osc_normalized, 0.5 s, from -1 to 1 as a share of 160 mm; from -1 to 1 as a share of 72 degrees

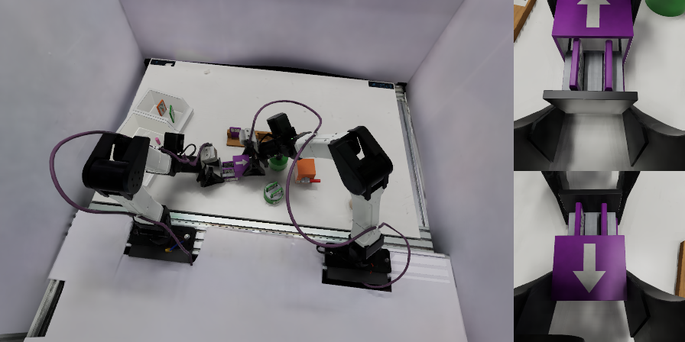R 264 82 51, -23 87 -44, 97 25 -1, 62. L 244 161 23, 24 -89 -38, -97 -26 1, 62. Camera -198 5 891, 47 3 -88, 11 -99 2

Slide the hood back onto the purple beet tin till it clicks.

[-0.066, 0.220, 0.048, 0.026, -0.016, 0.023, 0.51, 0.000, 0.000, 0.000, 0.000, 0.002, -0.001, 0.48]
